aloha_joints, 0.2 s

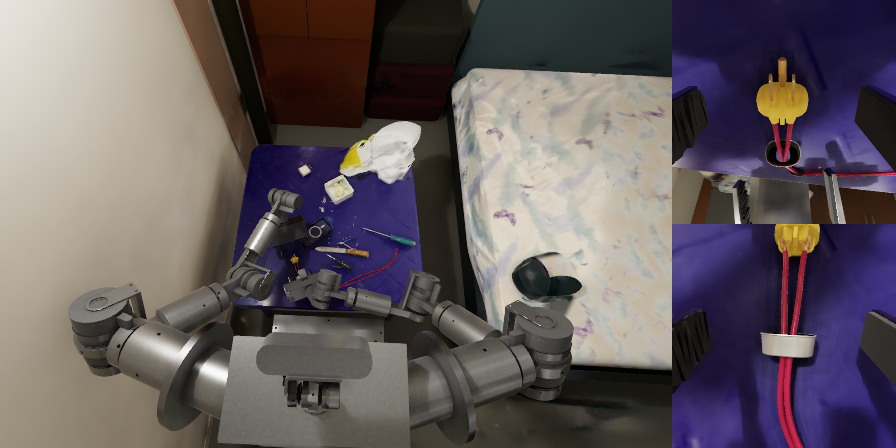R joints 133 -103 -157 -62 6 73 59, 320 124 47, 50 34 -80, 43 -90 -11, 77. L joints 38 111 -106 -40 12 112 -49, 420 165 43, -42 -16 -89, 36 -93 -1, 76. Camera -28 -27 1398, 40 1 -92, 5 -100 1
[0.667, 1.930, -1.845, -0.696, 0.211, 1.951, -0.847, 0.80, 2.329, -1.793, -2.737, -1.076, 0.109, 1.280, 1.030, 0.80]

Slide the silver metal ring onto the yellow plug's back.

[0.675, 1.913, -1.789, -0.682, 0.149, 1.939, -0.863, 0.61, 2.293, -1.799, -2.701, -1.045, 0.075, 1.244, 1.006, 0.61]
